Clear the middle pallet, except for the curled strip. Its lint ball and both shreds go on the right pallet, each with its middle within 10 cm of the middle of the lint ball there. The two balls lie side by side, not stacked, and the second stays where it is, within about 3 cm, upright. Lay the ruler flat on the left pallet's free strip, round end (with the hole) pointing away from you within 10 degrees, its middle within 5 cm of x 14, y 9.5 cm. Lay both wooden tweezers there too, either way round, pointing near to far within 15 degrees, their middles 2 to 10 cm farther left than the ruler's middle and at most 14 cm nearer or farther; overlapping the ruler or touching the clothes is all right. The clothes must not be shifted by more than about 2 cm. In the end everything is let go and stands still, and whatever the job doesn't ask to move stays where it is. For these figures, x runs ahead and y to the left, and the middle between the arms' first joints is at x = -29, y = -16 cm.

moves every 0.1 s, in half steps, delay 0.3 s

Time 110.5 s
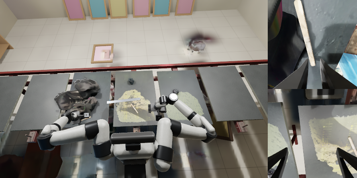C559 R538771358498600499400498499089e600712300 L376798351500600507519506402021e389683287

L494506505
L493504507
L491504505
L491504505
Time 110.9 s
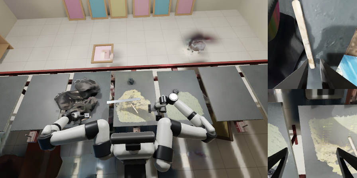C559 R538771358498600499400498499089e600712300 L376799351500600506519506402021e389684288

L491504505
L493504507
L494506505
L494508505
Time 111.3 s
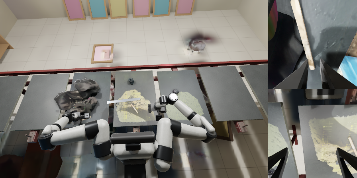C559 R538771358498600499400498499089e600712300 L376800351500600506519506402021e389685288

L500500500500500500500
hold
L500498500
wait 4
L499496501
L500492503
L497492506500500500505
L494494508500500500505
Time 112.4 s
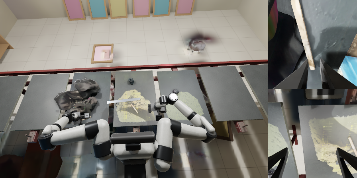C559 R538771358498600499400498499089e600712300 L376800351500600507519506402021e389685288

L494494508
L494494508
L497496506
L498498504
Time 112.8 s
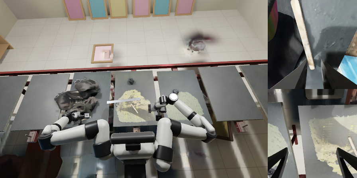C559 R538771358498600499400498499089e600712300 L376799351500600506519506402025e389685288

L498498504
L497498506
L498498504
L500498503
hold
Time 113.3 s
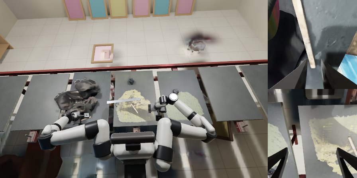C559 R538771358498600499400498499089e600712300 L375799351500600506519506402025e389685288

hold
hold
hold
L501502501
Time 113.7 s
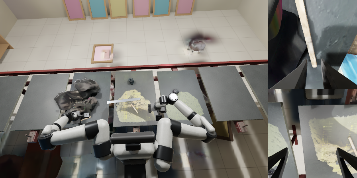C559 R538771358498600499400498499089e600712300 L375799352500600506519506402025e389685288

L499504501
L499506501
L496506501
L497506500
L497506500
L497508497
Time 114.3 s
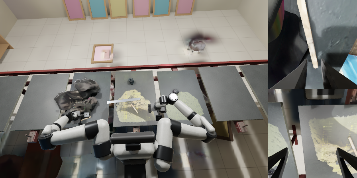C559 R538771358498600499400498499089e600712300 L375799352500600507519507402025e389685288

L497510497
L496510496
L497510497
L497510497
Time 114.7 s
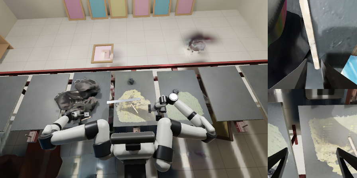C559 R538771358498600499400498499089e600712300 L375800353500600507520507402025e389686289

L497510497
L500500500
hold
hold
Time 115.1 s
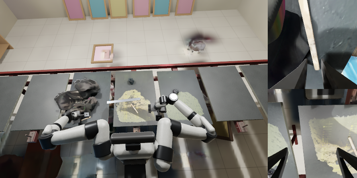C559 R538771358498600499400498499089e600712300 L375800353501600507520506402025e389687289

hold
L499502499500500500475
L500502497500500500475
L499502499500500500488
L500502497500500500493
L500494492500500500493
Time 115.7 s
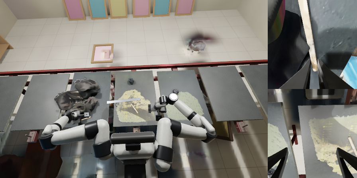C559 R538771358498600499400498499089e600712300 L375800353500600507520506402008e389687289

L500486489500500500493
L501472486
L499464482
L499472493
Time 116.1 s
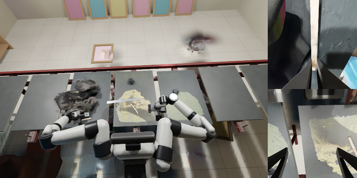C559 R538771358498600499400498499089e600712300 L376800352500600507519506402008e389685288

L496486498
hold
hold
hold
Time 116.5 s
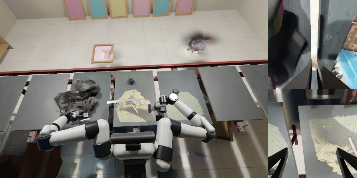C559 R538771358498600499400498499089e600712300 L375795350500600506519506402008e389681287

hold
hold
hold
hold
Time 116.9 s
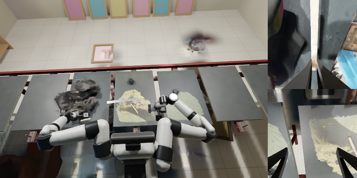C559 R538771358498600499400498499089e600712300 L376795350500600506520506402008e389681286

hold
L509494497500506500492
L517488498500514500492
L528482501500524500492
L530480502500532503492
L538482500497542503492
L543486499497548503492
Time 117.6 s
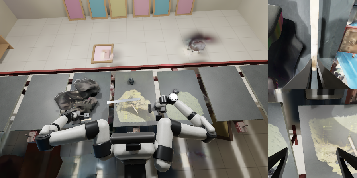C559 R538771358498600499400498499089e600712300 L379793350502600507511507401008e389679286

L545492502497554503492
L544496506496556504492
L542498510496556504493
L549500509496558501492
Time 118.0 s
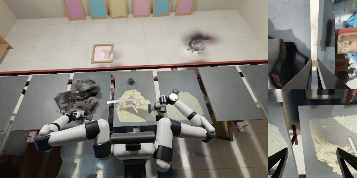C559 R538771358498600499400498499089e600712300 L389791350503600505478505403008e390678285

L552502509496558501492
L548504510496556504493
L546506520497558503493
L540506528499558501493
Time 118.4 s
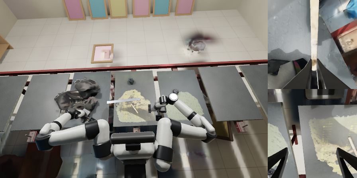C559 R538771358498600499400498499089e600712300 L397789351502600501442502419008e389680287

L531508542499556501493
L521510549500556503493
L522512556501556501493
L526514555500554500493
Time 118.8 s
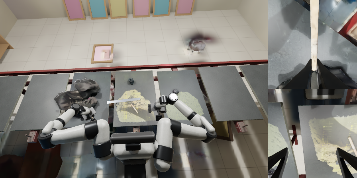C559 R538771358498600499400498499089e600712300 L405789356502600499414501449008e389688291

L524522552501546499493
L525528548503538497493
L514538530501522499493
L511548515500510500493
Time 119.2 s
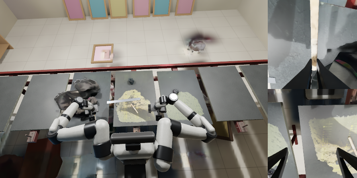C559 R538771358498600499400498499089e600712300 L409792366500600498401500486008e391701299

L504538502
L503520500
L497506503500500500514
L493502504501500501514
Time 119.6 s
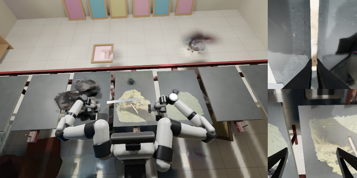C559 R538771358498600499400498499089e600712300 L412799370500600498400500497008e394711303

L496504504501498501512
L496502504
L496502504
L496502504
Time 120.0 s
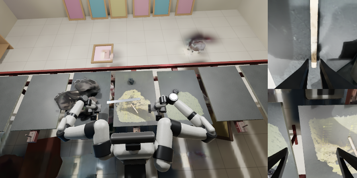C559 R538771358498600499400498499089e600712300 L412799370501600498400501497020e394712304

L497502503
hold
hold
hold
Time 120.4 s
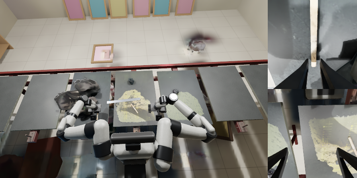C559 R538771358498600499400498499089e600712300 L411799370500600499400500497020e394712304

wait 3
L500486500
L503472500
L514460506500484500523
L525452515503472500523
L538464520501462499514
L540476523500454500500
